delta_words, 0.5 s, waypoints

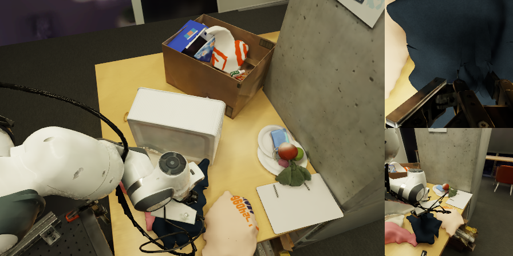R -48 914 358, 1 100 10, -98 0 18, 30. Camera 1044, 0 79 61, 100 0 0

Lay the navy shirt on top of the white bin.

R left 7 up 198 away 4 tipaway 2 cw 31 tipleft 2 close 29
